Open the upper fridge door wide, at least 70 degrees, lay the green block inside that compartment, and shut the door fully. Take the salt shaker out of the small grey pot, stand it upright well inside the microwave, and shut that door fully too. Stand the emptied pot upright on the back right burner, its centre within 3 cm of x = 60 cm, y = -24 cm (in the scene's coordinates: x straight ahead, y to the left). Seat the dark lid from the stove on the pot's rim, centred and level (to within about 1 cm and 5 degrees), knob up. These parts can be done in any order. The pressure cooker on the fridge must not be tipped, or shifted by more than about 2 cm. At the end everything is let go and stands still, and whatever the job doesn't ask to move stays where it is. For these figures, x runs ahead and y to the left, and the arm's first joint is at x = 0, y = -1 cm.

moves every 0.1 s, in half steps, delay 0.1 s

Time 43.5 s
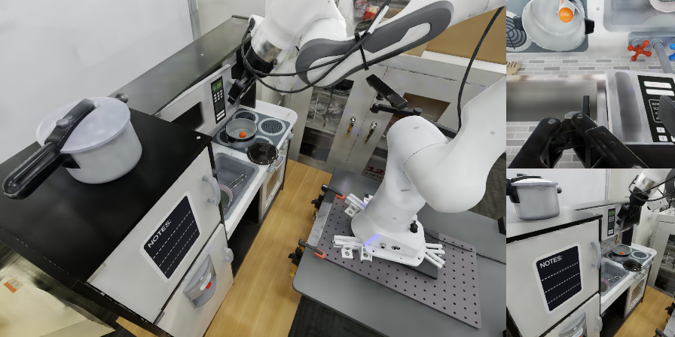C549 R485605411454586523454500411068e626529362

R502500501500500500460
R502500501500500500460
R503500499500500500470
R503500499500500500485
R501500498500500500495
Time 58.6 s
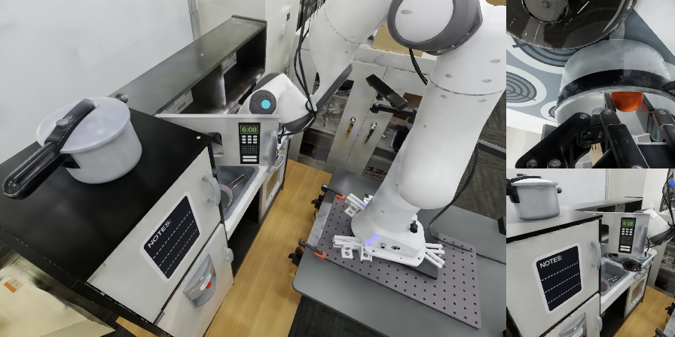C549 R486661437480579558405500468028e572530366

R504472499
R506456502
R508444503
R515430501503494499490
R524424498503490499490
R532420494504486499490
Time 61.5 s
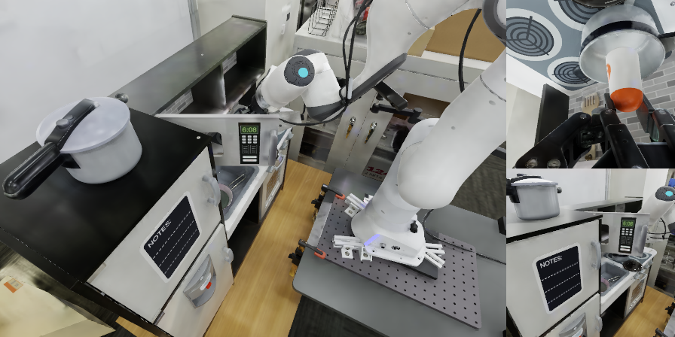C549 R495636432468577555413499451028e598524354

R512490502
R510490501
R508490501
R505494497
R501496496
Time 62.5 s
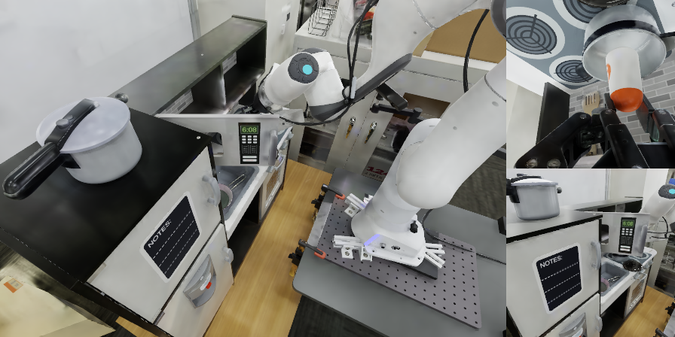C549 R496635432467577555414499450028e600523352

R499502504
R497502501
R497502501
R497502501
R501494498499496497490
R502486494499490497490
R504470487497480497490
R508456477495472496490
R513442468495466496490
R514434458494462498490
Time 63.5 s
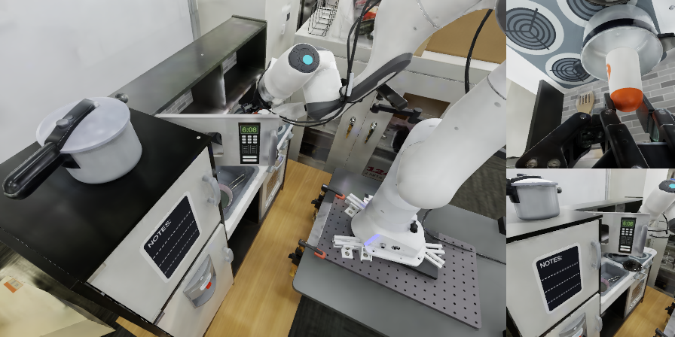C549 R496633432466579551417501444028e601523352

R505422436497454501490
R498414419501448504490
R477414399506446513490
R461416385510446520490
R448424379512448527490
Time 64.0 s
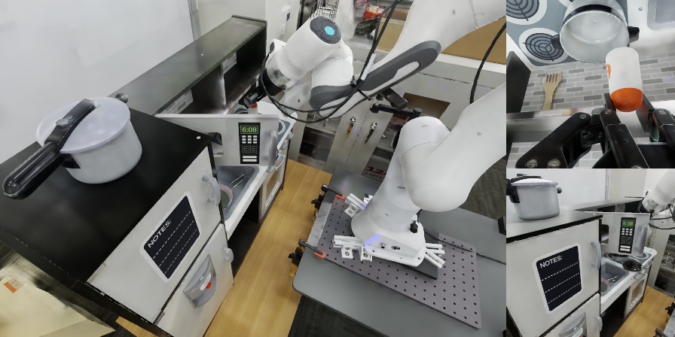C549 R494619424454579540436502423028e619526351

R440428378514448532490
R435440394513454532490
R434448408511458529490
R426464437508468522490
R416480461508476515490
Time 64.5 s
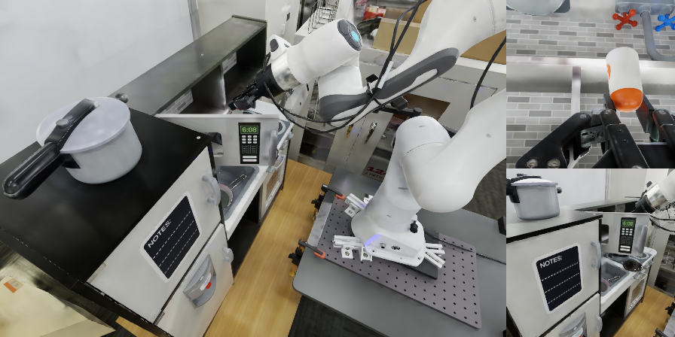C549 R482604402428564528464500407028e626528352

R406502490506484508490
R393516510505490504490
R382524524504494501490
R378528531
R385530533
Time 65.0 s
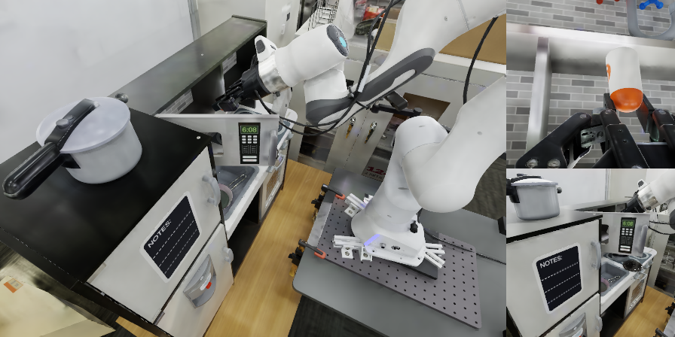C549 R470603399423559523472501404028e614525354

R393528529
R415522522
R430516512e421504522
R443512506
R451512502
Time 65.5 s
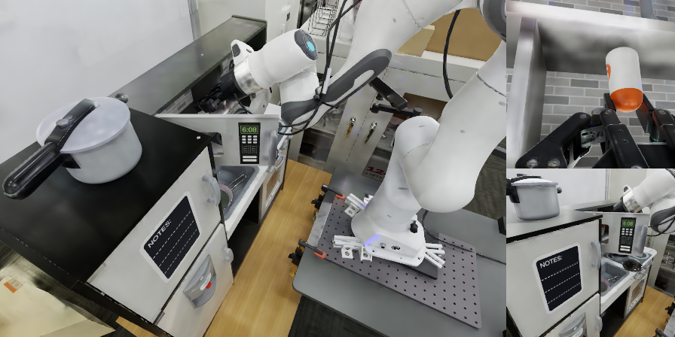C549 R457607404423560524471501404028e596524357

R458512505
R460512512
R460512512
R461512510
R464510507
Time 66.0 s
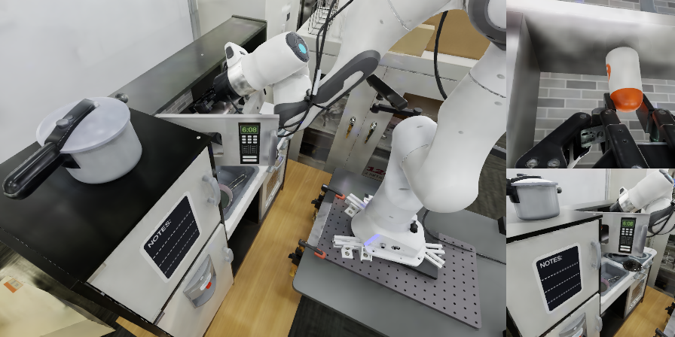C549 R454609405423560523471501404028e592524358

R469508504
R472506501
R477504501
R477504501499498502525
R480504502499498502525
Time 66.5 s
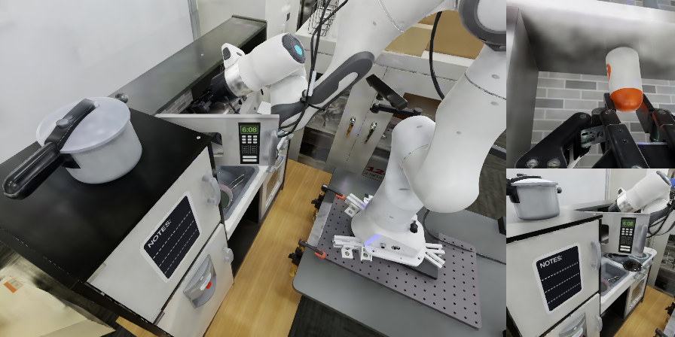C549 R452609405423559523472501404028e589525358

R485504501500498500525
R491504501500500500517
R497502501500500500505
hold
R505498497
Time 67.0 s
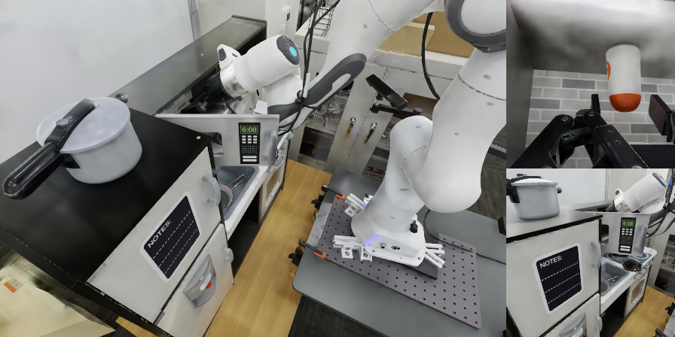C549 R449610406422559523472501404052e585525358

R505498497
R505498497
R505498497
R505498497
R505498497
R505498497
R506498500
R506498500
R506498500
R506498500
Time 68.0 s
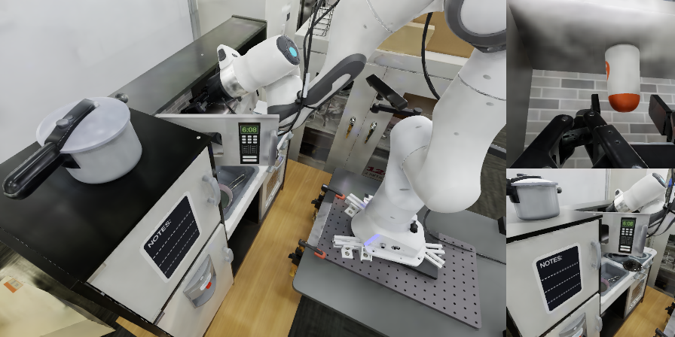C549 R449610405422559523473501404052e585525358

R505498497
R505498497
R505498497
R505498497
R504500499
hold
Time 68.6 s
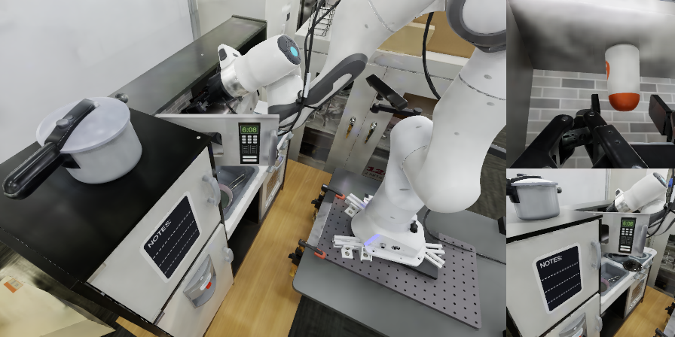C549 R449610405422559523472500404052e586525358

hold
hold
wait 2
R511498498
R525496494
R544494488
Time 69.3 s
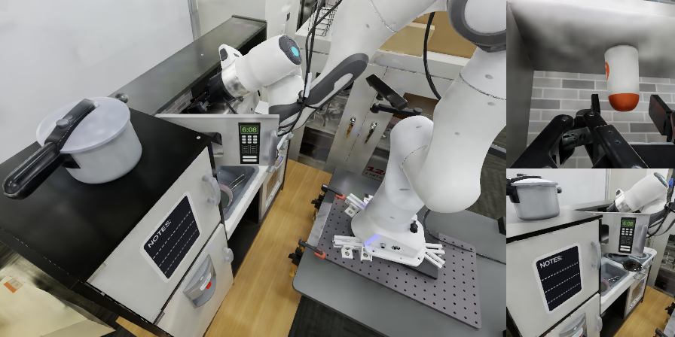C549 R450610405422559523472500404052e587525358

R561490483
R587482474500498494500
R607474471499498489500
R629454457499498485500
R643436440497498484500
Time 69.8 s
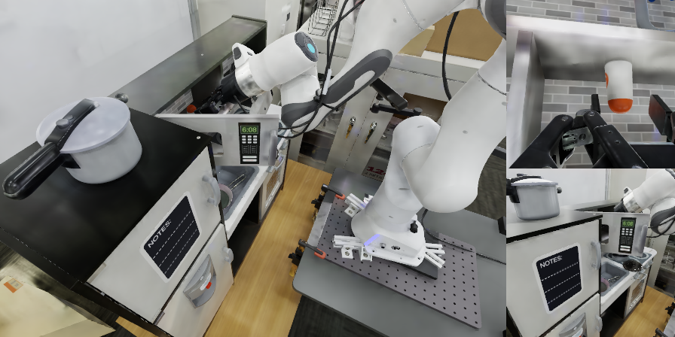C549 R459609403424561523471500404052e597524357

R638410418496500486460
R627392399496502488460
R609376389495506490460
R594370384495510490474
R578374383492512491489
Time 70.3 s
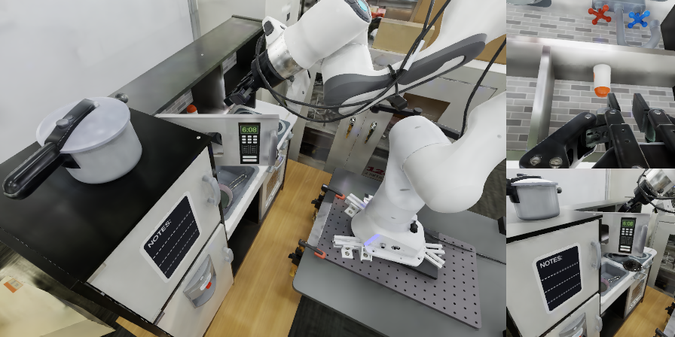C549 R483592389433570525467502406016e640535357

R564384386492514491500
R537406384492516491500
R516426377491518490500
R492456368491520490500
R476476363491520489500
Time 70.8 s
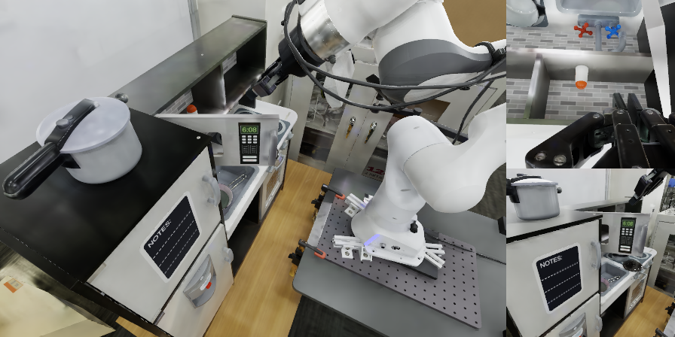C549 R497575367440575529458502409010e654545355

R466496377493520489500
R458510393493518489500
R457536426492514491500
R461556453491512490500
R468570487492510493500
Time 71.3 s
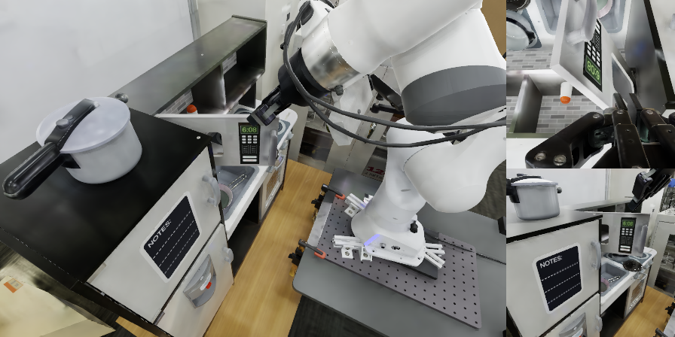C549 R497578347447578533449502414010e649541351

R475578506493508496500e468476487
R476560534494504500500
R478542560
R477516587
R477500604499496504500
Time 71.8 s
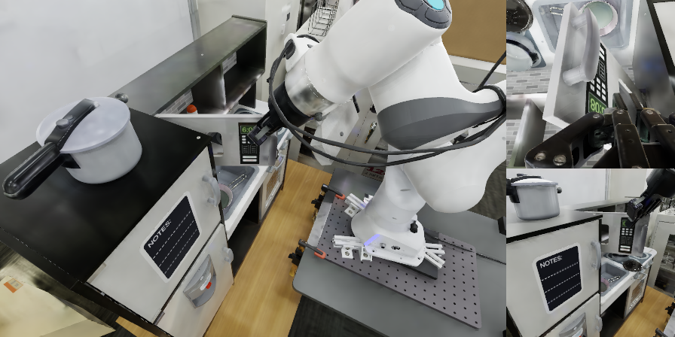C549 R497590350452581534445502417010e647539349

R469490623502492507500
R462486637504490508500
R450488643504490508500
R436490645504490508500
R417494641506490506500
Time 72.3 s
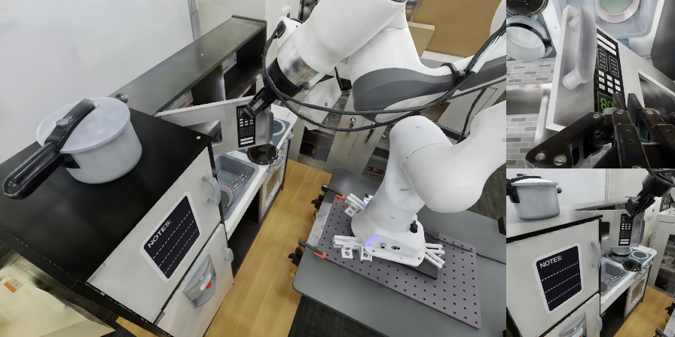C549 R494591373449581531447499415010e646538350

R399496637507490504500
R391496624508492501500
R386496613509494499500
R397496592509496499500
R408496572509496499500
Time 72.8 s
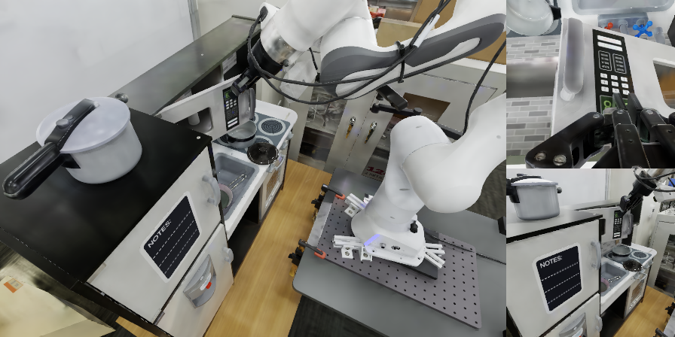C549 R485591392445579528452497413010e637533353

R420494555506496500500
R428492545506494500500
R437492538504494499500
R443492531e436480508
R447494526e442482504
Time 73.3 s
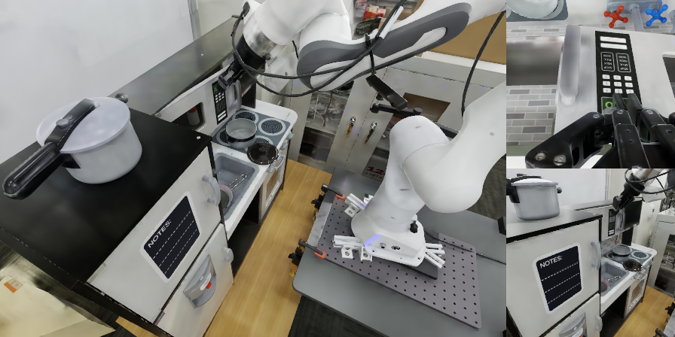C549 R476591400445578529453499412010e626528355

R448494523
R450496523
R452496524
R454496524
R454496523
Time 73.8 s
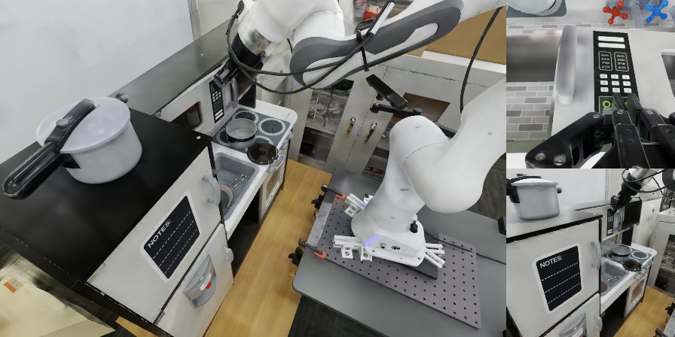C549 R473591402445579528454499411010e623527356

R457496521
R459496522
R461496521
R462496519
R464496519
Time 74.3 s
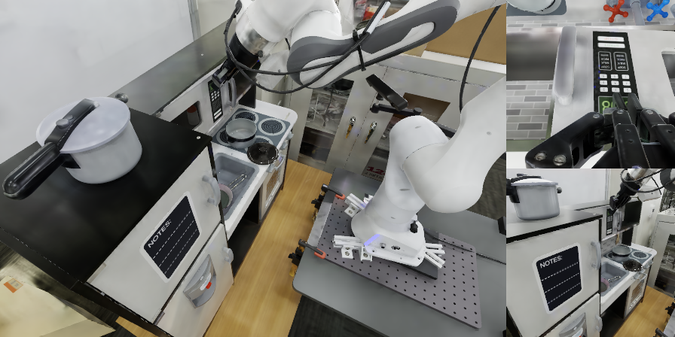C549 R472591402445579528454500411010e621527356

R464496519
R466500518
R473506512
R482508504
R492506499
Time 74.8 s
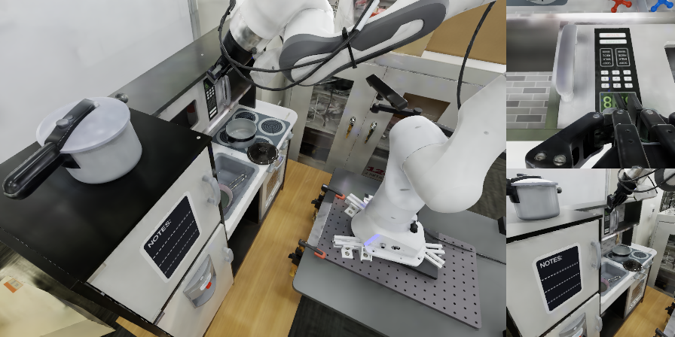C549 R469590405445578529454500411010e618526356

R500500500
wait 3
R513500498
R525502494499500497500
R559504488497500497500
R593504481496500494500
R616514482494498492500
R632520483494494492500
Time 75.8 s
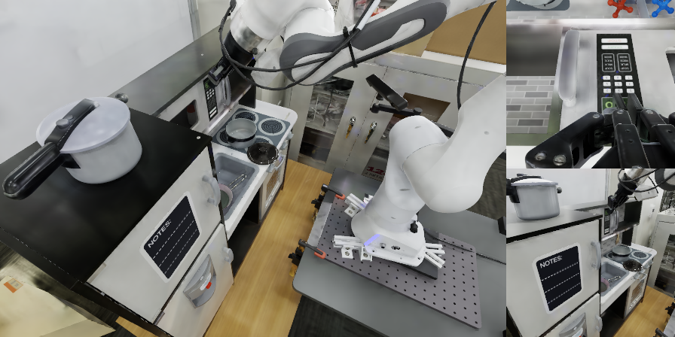C549 R470590405446579529454501411010e618526356

R628542501492488491521
R619562517491484490521
R612590536489478488520
R605608546488472485507
R592620541489466484500
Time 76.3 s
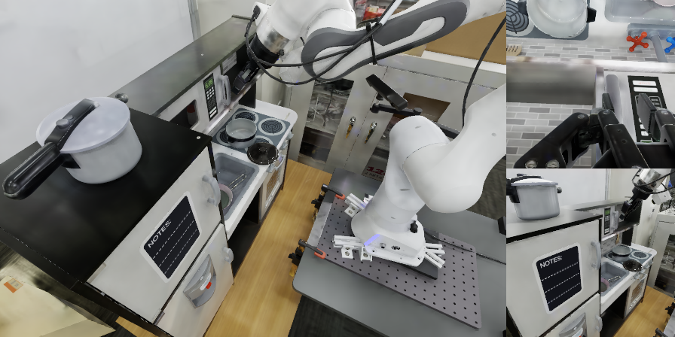C549 R488600413452584523460502408031e630531359

R577624534488462485500
R547628518491456490500
R520632509491452495500
R489636496494448500500
R468638489496448501500e429506590
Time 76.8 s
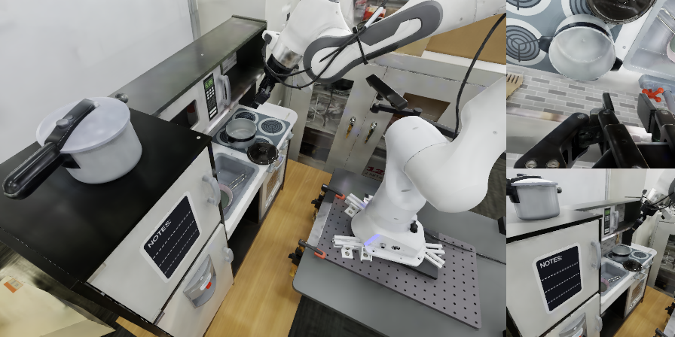C549 R499622426455589508485501401031e630533370

R456628485497452501500e420508587
R454614487499458502500
R452594486498470499500
R452582480496480499500
R460564474496488499500
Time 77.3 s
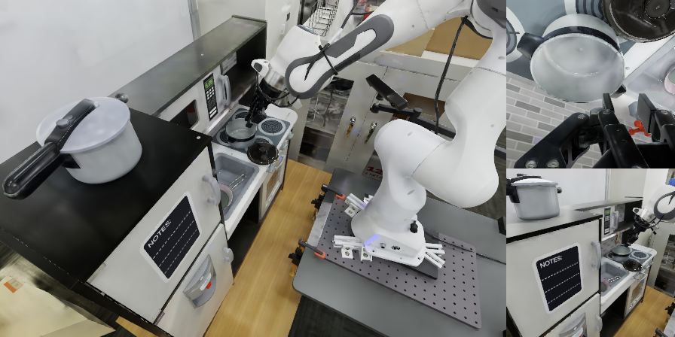C549 R492644429453588497510502401031e617535386

R470550469494492498500
R486536466494494498500
R497526465492496497500
R504520463492496497500
R506520462492496497500
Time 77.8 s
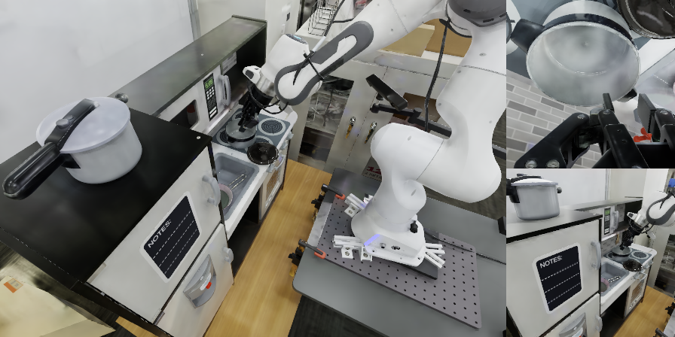C549 R486649430453588497513503401031e609536391

R507520460492496497500
R508522458492496497500
R508522458492496497500
R507518467492498499500
R503510478494498500500
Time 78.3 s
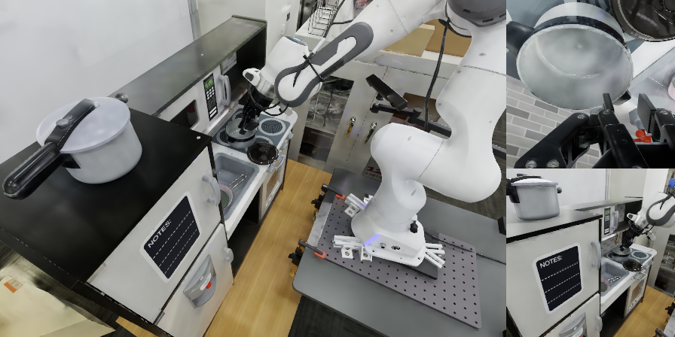C549 R487651427454588495515502401031e609537391

R499502489
R497496495
R497496497
R497496497
R497496497
R496496499
R496496499
R496494499
R498496499
R498496499
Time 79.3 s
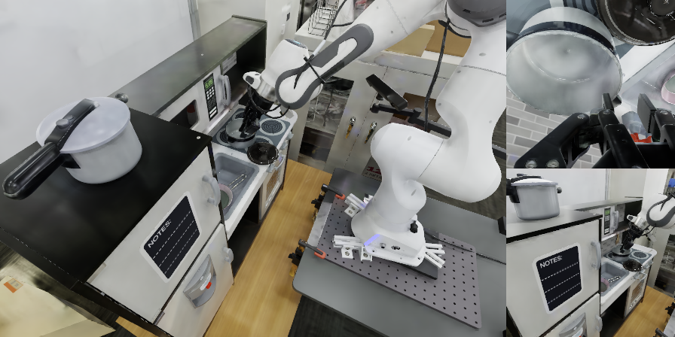C549 R487652425454589493515500401031e609537391

R499496502
R501496504
R501496504
R501498504
hold
